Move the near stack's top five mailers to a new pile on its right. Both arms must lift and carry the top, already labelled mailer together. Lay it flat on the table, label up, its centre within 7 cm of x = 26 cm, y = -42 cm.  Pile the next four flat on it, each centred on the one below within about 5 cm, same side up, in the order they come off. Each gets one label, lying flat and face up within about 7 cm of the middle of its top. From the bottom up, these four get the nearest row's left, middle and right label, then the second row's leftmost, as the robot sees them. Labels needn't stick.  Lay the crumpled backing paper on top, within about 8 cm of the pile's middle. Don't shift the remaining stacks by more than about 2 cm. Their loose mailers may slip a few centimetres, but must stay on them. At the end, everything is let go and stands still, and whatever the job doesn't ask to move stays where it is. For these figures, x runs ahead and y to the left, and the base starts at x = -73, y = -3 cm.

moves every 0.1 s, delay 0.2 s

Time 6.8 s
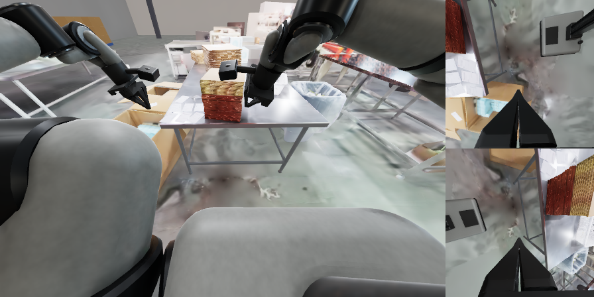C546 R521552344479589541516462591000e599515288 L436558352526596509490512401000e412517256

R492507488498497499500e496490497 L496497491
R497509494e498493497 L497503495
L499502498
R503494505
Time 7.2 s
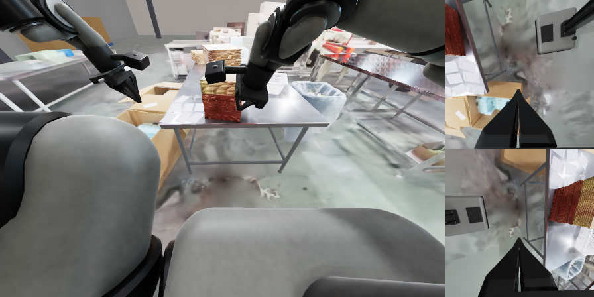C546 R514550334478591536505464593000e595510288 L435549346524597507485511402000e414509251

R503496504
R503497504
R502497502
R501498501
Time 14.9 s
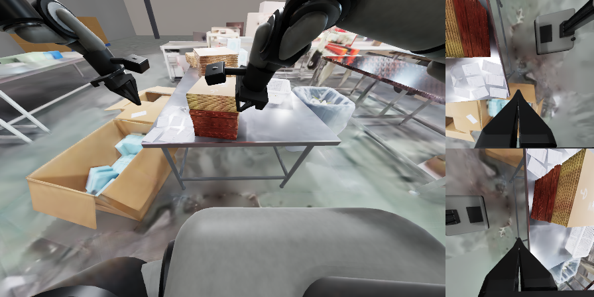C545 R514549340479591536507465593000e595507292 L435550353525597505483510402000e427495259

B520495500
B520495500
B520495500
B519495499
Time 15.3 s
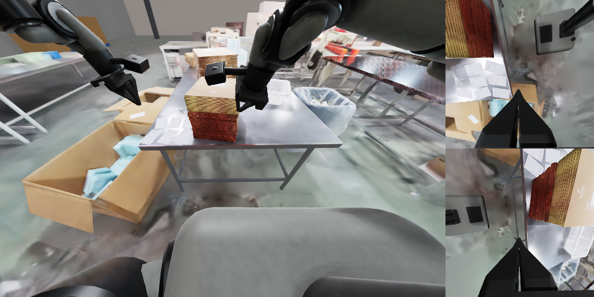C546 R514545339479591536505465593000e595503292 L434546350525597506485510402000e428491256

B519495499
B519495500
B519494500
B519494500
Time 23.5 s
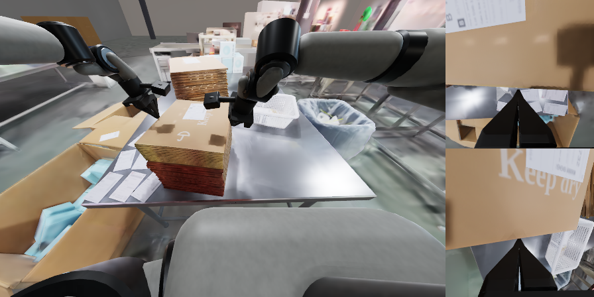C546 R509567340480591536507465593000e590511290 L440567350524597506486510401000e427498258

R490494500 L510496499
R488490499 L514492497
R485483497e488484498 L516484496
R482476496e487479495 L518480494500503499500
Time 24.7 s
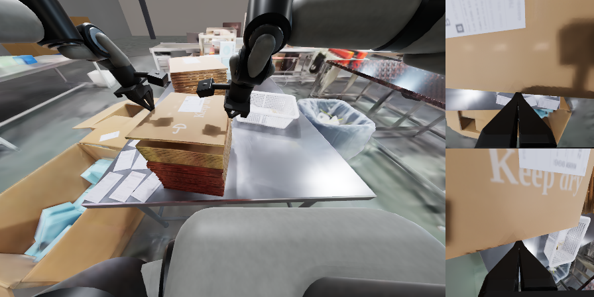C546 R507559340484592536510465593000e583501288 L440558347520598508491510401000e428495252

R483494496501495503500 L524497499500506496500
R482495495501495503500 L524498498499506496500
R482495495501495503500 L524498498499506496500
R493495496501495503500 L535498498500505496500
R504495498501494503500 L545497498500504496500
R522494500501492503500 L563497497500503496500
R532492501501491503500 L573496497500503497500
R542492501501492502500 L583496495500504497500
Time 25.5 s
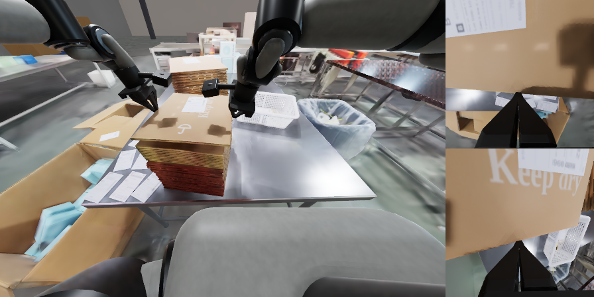C546 R510559340484592536510465593000e586500285 L443558347520598508493510401000e428495252

R544492501502491502500 L585496494500503497500
R545493500501490502500 L585497493499502497500
R545494499500490502500 L585497492499503497500
R545495499500491501500 L585495493500503498500
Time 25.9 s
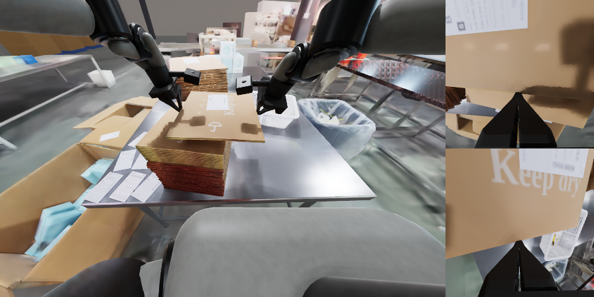C546 R534558344480591537504463593000e601498266 L466558347520597511500512401000e434491255

R545497500500491501500 L586494491500503498500
R545500500499491501500 L586496490500503498500
R544502500499491502500 L585497489500502497500
R542508500499491502500 L583503488500502497500
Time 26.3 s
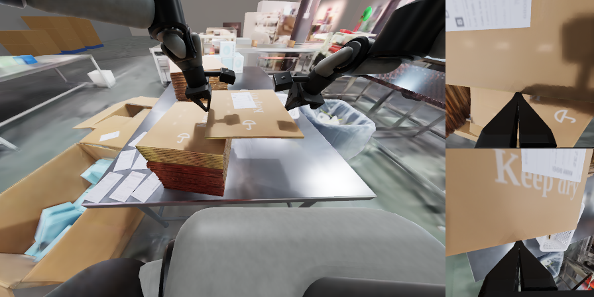C546 R558556347478590537497461592000e608499250 L490558347519597513506512401000e442488264

R541512500499490501500 L582508487500502497500
R536520500499490501500 L578517487499502497500
R532526500499490502500 L575524487499502497500
R525536499498491502500 L568533488499502497500
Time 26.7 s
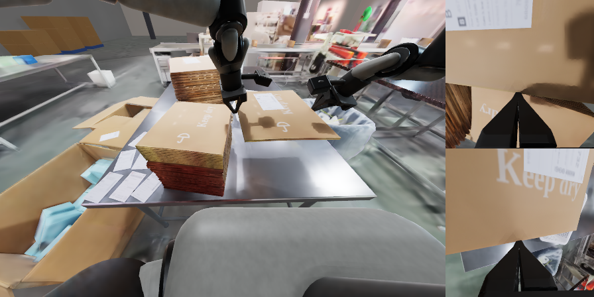C546 R582559349476590537491460591000e611502243 L514560347518597517512515402000e454488275

R520540500499492502500 L563536488499503497500
R512545500500493503500 L556541488498503496500
R508549500500493503500 L552544487498503496500
R502553499499492503500 L546549486498502496500
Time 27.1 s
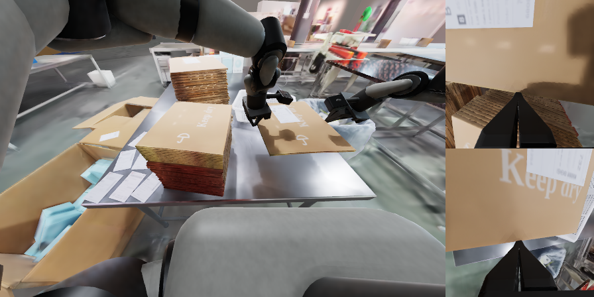C546 R598571349476591534486462591000e613505244 L531572346516597518515516402000e465493287

R498556500498492503500 L542551486499502496500
R497556500499493504500e508526524 L541551487499502496500
R498556500499493504500e508529524 L542550487498502495500
R499556498499494504500 L543547487498502495500
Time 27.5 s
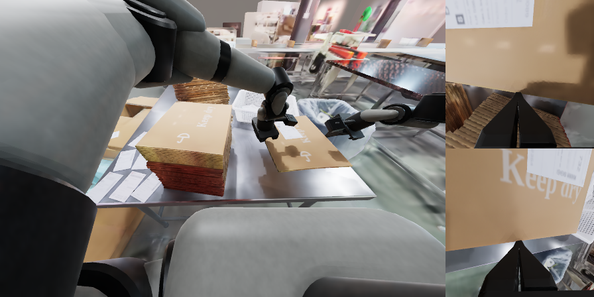C546 R609590349475591534484461591000e615510251 L542591345515597519516516403000e474505297

R499556496498494504500 L543545486498502495500
R494546500499494504500 L537537488499501495500
R490537502500494504500 L535530489500501495500
R486527503500494504500 L530520491500502495500
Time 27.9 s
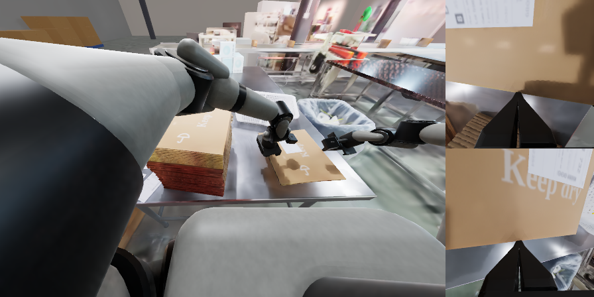C546 R619612348475591533481462591000e617522259 L551614343514597518518515403000e484520303

R484521502500495504500 L528514491499502495500
R486512504500495505500 L517504491499502495500
R489506505500495505500 L509498490500502495500
R495503505500496504500 L501495490500502495500
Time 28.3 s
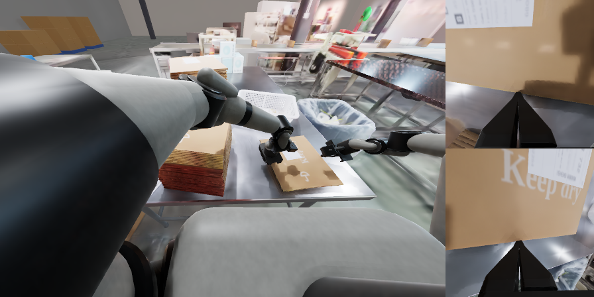C546 R622621348474591532479462590000e617528264 L555624342514597518519515403000e489528304

R500503503499497502500 L492496494500501497500
R506502501 L488495498
R511500500 L487495498
R512494494 L489491495
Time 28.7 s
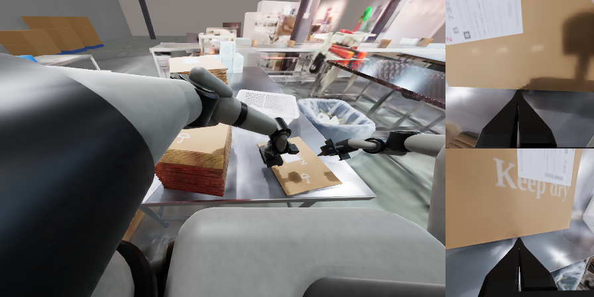C546 R622621351469589533478460589000e617531266 L555623338519597517516514402000e485527304

R508490488 L494486490
R506481483 L500479485
R507474480 L502475483e499476494
R504479489 L503482491e502481495
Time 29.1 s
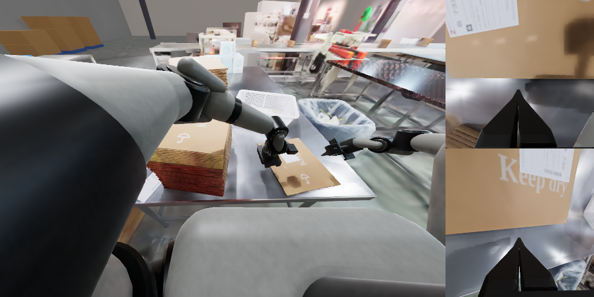C546 R625620349469590532478461589000e617531266 L552619335519597517516514402000e481524304

R502491495 L501492499
R499499497
R497501497
R497500498
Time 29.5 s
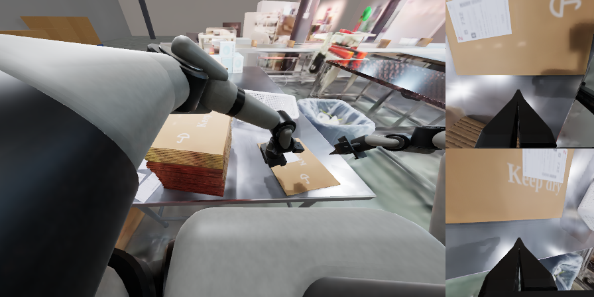C546 R628613346470590533478460589000e618525261 L553613331519597517516514402000e481518302

R497500498
R498500499
R499500499
hold
hold
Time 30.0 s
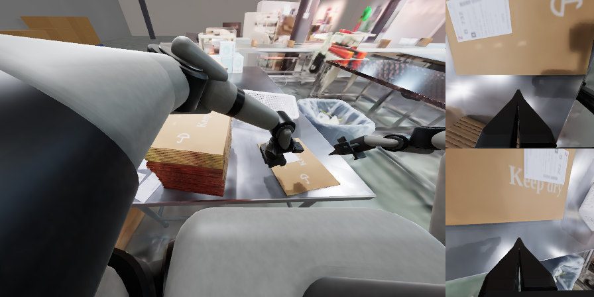C546 R627613345470590532478461589000e618525261 L553614331519597518516515402000e481518302

R496496500 L496489501500500500540
R493493501 L492479502500500500540
R489489502 L486463505500500500540
R491484504 L484450506500500500540
R487481504 L477440508500499500540e480453476
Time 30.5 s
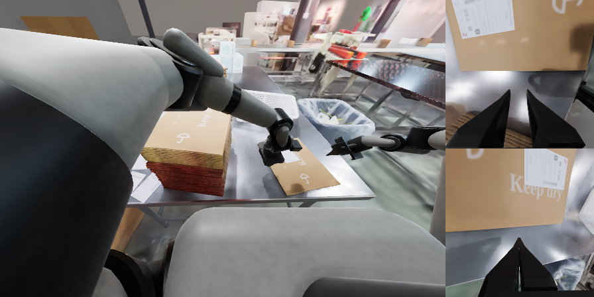C546 R624614345468590530477462589000e618525261 L551612332519596518517515402029e479517302

R484479504 L474436508500499500532e478452470
R480476504 L474432510501500500515
R479474505 L475432509501500500505
R477472505 L470435509
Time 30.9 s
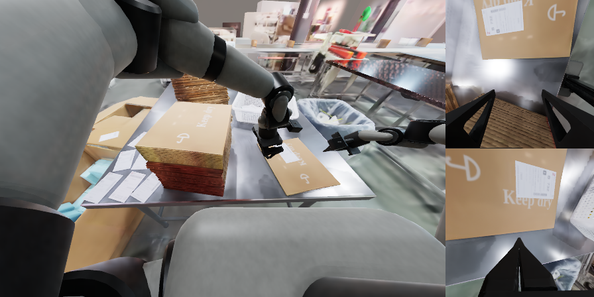C546 R617607346468590531477461589000e617520258 L542588334520597516517513402086e470500292

R476472505 L468436508
R475472504 L457446508
R475473503 L448454506502498500500
R474474502 L439470505502496499500
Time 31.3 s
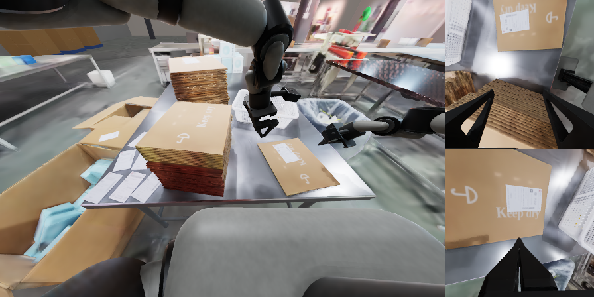C546 R606598347468590531477461589000e616515254 L530565337520597516517513402088e460488279

R474475501 L435483504501495499500
R473475500 L432493502500495499500
R473475500 L433495502500496499500
R473476500 L433495501501496499500
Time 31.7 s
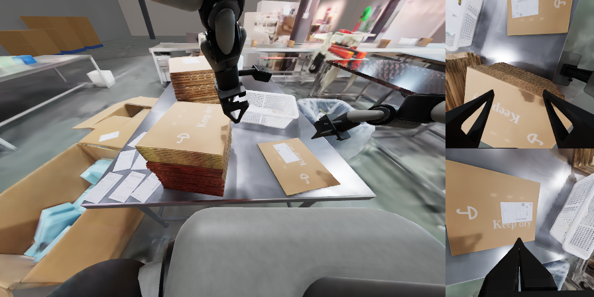C546 R596590348469590531477461589000e615511251 L509555339520596519521515403088e448485267

R473477499 L434495500501496499500
R472478498 L434497497501494498500
R471478497501502500500 L434496496501493497500
R470478496500504500500 L432496495501488496500
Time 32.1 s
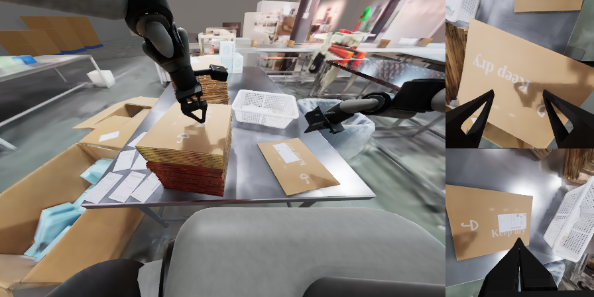C546 R583581347469590531477461589000e614508248 L479555340521596520527514405088e436488252

R469479496500505500500 L431496495502484496500
R469479496500505500500 L433497492502483496500
R467481495500504500500 L434497491502484495500
R467482494500503499500 L433497491502483495500
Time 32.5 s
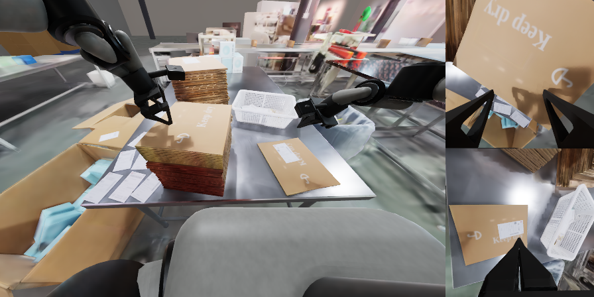C546 R573574346470590532482462591000e613506246 L456556338522595524541514410088e430492241

R467482493500503499500 L432498490502483495500
R466483492500504500500 L433500489501484495500
R465483492500504500500 L433501489501484495500
R465483492501503500500 L434505487501483495500
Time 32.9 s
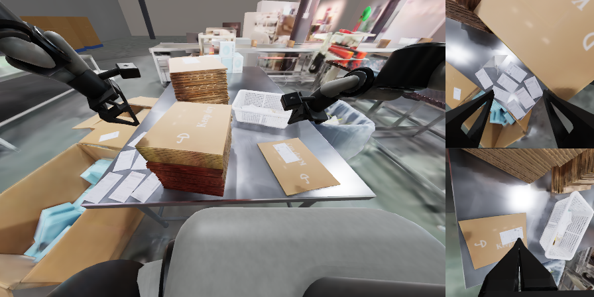C546 R561567343473590533488462592000e612504247 L429555335521592532561513422088e426496231

R465481494502503500500 L435508487501482495500
R466481493502504500500 L439519486501482494500
R465482493502504500500 L444528486501482494500
R465483492502503499500 L455542484501484495500
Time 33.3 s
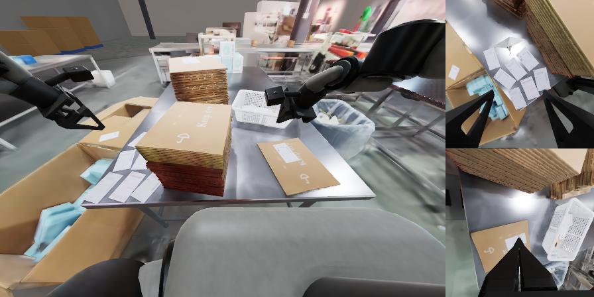C546 R548563338474591532494465593000e610502251 L402557330518590539579510439088e424499228

R466483493502503499500 L464551483501487496500
R469484494502503500500 L476561482500489496500
R471485494502502500500 L483564483500489496500
R474487495501502500500e483486513 L487564483500490496500
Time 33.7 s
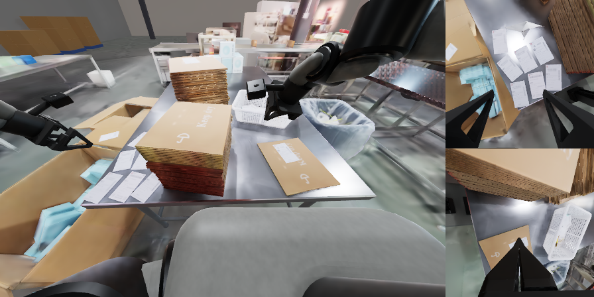C546 R534557334477591534500465594000e606499259 L382575324515588546591506459088e422503231

R476487495502502500500e482485511 L487564482499490497500
R482487499503503499500 L488559486499491497500
R484488500502503499500 L492555490499492497500
R486490501 L499545499499497498500
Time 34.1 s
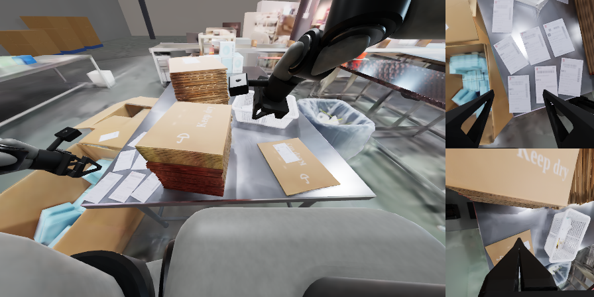C546 R523554330477591534503466594000e600495264 L376600317512587549596502473088e419507238

R488491501 L502539502
R492492502502502500500e490491502 L502526506
R493492503502502500500e491491500 L503519506
R497493504 L502506508
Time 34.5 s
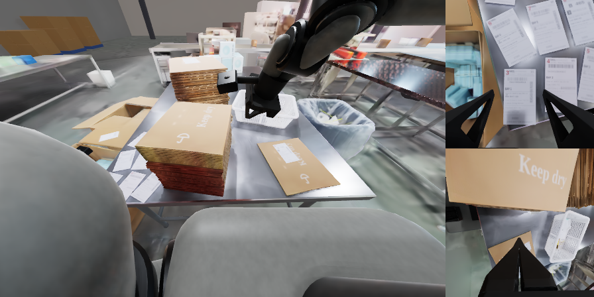C546 R519552328478592534504466594000e597494268 L374616315511587548597500478088e417513247

R499495503 L501499508
R501496504 L500497506
R501496504 L500497505
R501497504 L501497506
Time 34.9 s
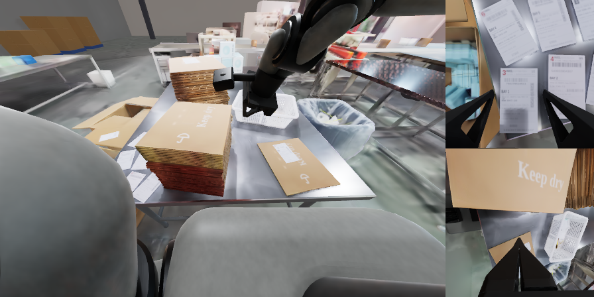C546 R517551328479591534505466594000e595492268 L374621316511587547597500477088e416515250

R501497504 L501497506
R501497503 L501498504
R500498502 L500498502
R500498501 L500499501
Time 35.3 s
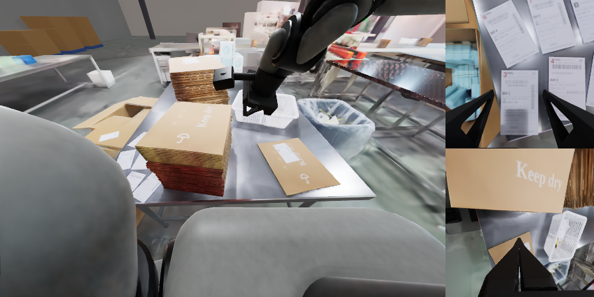C546 R517550329479591535505465594000e595492268 L375621317511587548597500477088e416515250

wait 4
L502502500
L503506500
L503506500
L501505499
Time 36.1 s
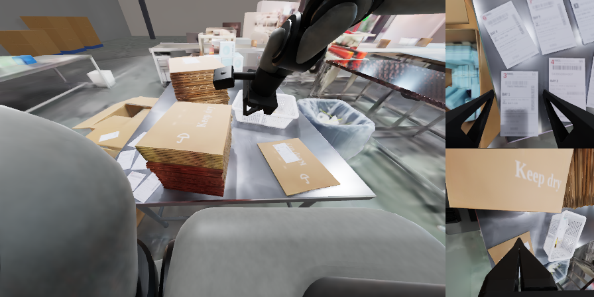C546 R517550329479591536505465593000e595492268 L375621317512587548597500477088e416516251

L499504500
L499505500
L500505500
L499504500
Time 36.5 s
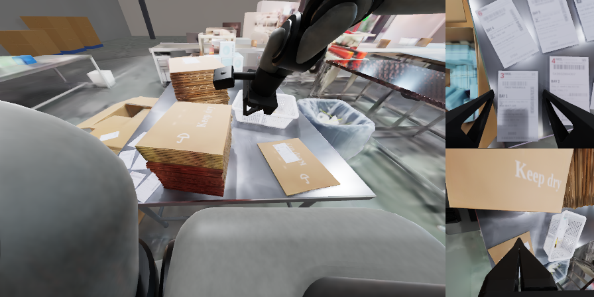C546 R517550329479591536505465593000e595492268 L375623317512587548597499477088e416517252

L498503500
L499502499
L501502499
L501502498
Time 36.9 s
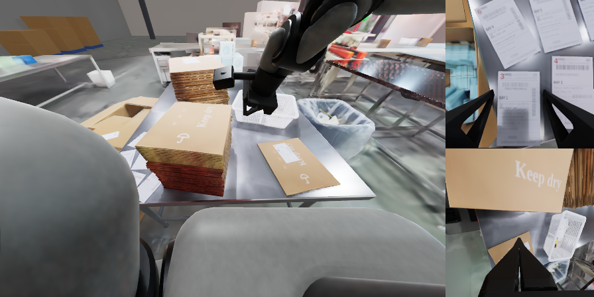C546 R517550329479591536505465593000e595492268 L375625317512587549597500477088e416518253

L501502498
L501502498
L501502498
L501501498
L501501498
L500501498500501500482
L500501499500501501482
L501502498499500500489
hold
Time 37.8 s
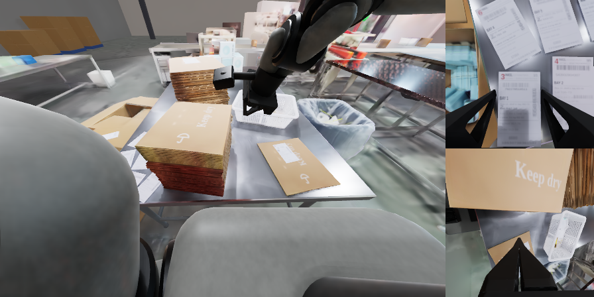C546 R517550329479591536505465593000e595492268 L375625318511586549597500477081e416518253

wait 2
L500501498499500500506
L500501498
L501501498
L501501498
hold
L500490499
L500479498
L502461499
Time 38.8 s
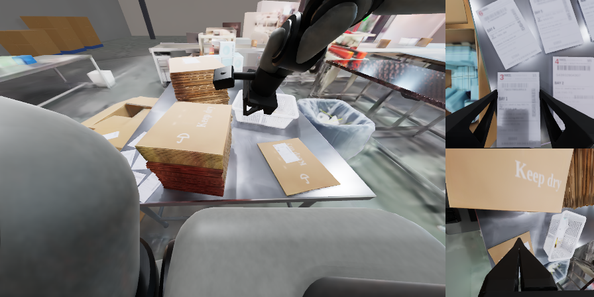C546 R517550329479591536505465593000e595492268 L375625318511587549597500477074e416517252

L499446499
L504435501502502501500
L510431503502503500500
L514429503502503500500
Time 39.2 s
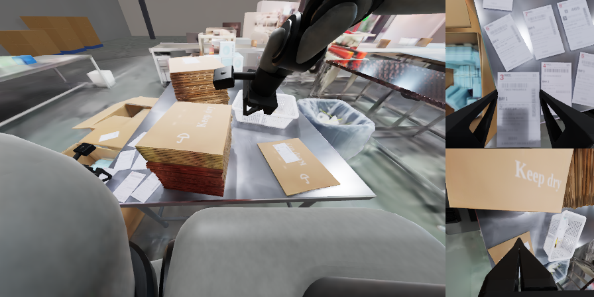C546 R517550329479591536505465593000e595492268 L376614318511587547597499477074e417512246

L513428503
L514428504502502500500
L515427506502503500500
L521431507502503500500
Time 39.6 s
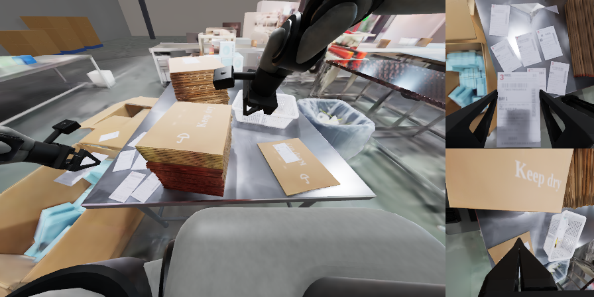C546 R517550329479591536505465593000e595492268 L382590318513588546597499474074e421504231

L526434507502503500500
L540446511502508500500
L549456515501512501500
L560474519500515500500
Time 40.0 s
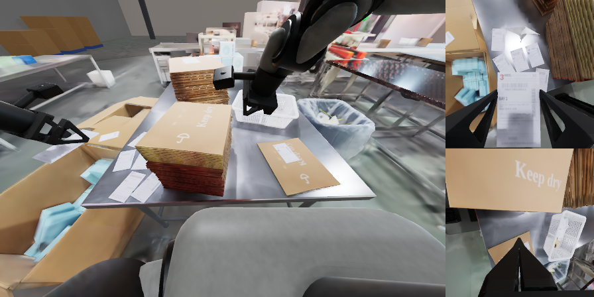C546 R517550329479591536505465593000e595492268 L392562320516587546595499470074e423502223

L562485521500516500500
L564494520500515500500
L565496521500515500500
L564496521500515500500
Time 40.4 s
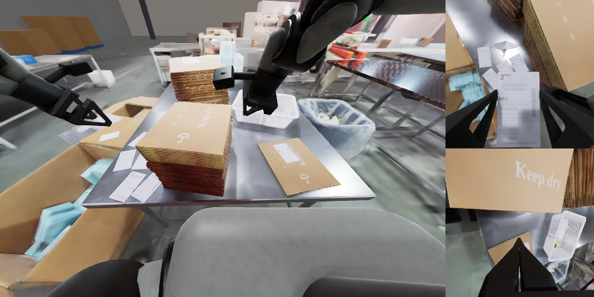C546 R517550329479591536505465593000e595492268 L411554327523587543589498455074e425500224

L563497521500515500500
L564500521500515500500
L565500521500515500500
L565500521500515500500
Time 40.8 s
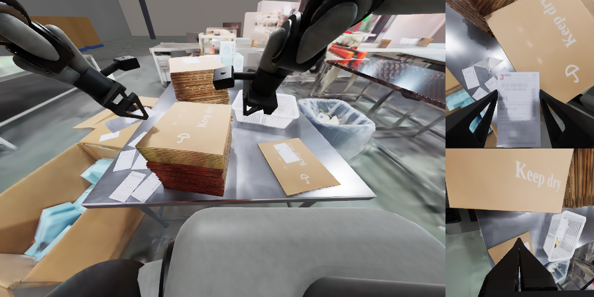C546 R517550329479591536505465593000e595492268 L436553335531588537579498438074e426496232

L565500520499515500500
L559504518499515499500
L552506517500514499500
L533515512500508500500
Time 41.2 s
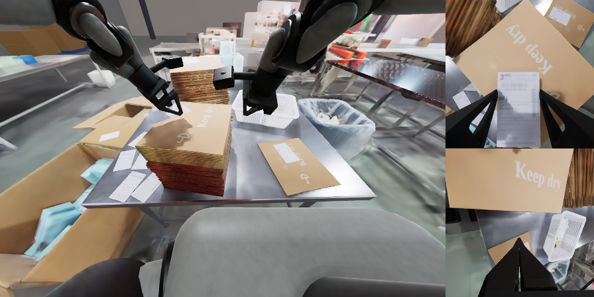C546 R517550329479591536505465593000e595492268 L465554344538588528562497422074e430492248

L521521508500504500500
L510521503
L504516501
L500508500
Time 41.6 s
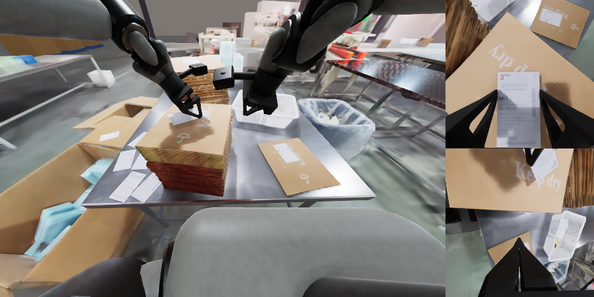C546 R517550329479591536505465593000e595492268 L477560349541588524554497416074e433492258

L501502499
L501498499
L501498500
L501498500
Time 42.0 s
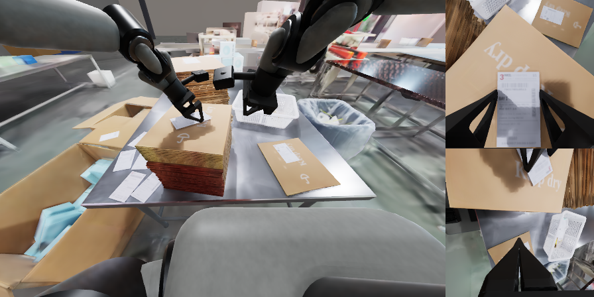C546 R517550329479591536505465593000e595492268 L477564349541588523554497416074e432493259

L501498500
L500498500
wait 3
L500499499500500500515
L499499499500500500515
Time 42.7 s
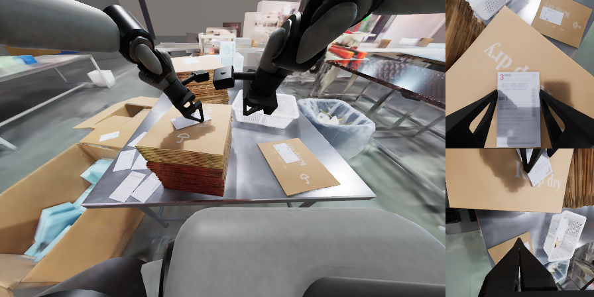C546 R517550329479591536505465593000e595492268 L478564349541588523554497416074e432493259

L500499500500500500510
hold
hold
hold
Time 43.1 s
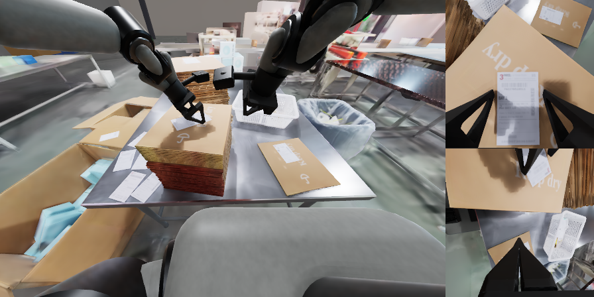C546 R517550329479591536505465593000e594492268 L478564349542588523554497416088e433493259

R499501500 L499489500
R497501501 L498480500
R495503501 L487477497501506503500
R494504501 L474476497502512505500
R494506501 L459485496503516508500
R493507501 L452493493503519509500
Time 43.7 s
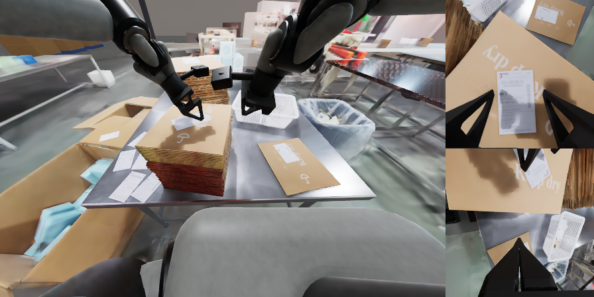C546 R516550329479591536505464593000e594492269 L478560348542589520550496413088e433492258

R494507501e493498506 L449499491502520509500
R494507500e493497504 L449499491503520509500
R494504501 L451499492503519509500
R493502501 L452501491501519509500
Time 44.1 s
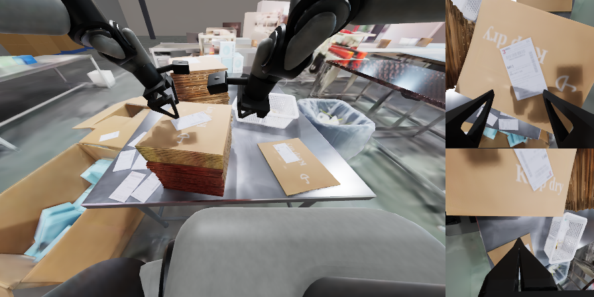C546 R514553330479591536506465593000e592493272 L459555345535593513520506402088e430493250

R494502501 L458502492501516508500
R495503500 L464501493501513507500
R496503500 L474500495500510505500
R498504500 L480499497500507503500
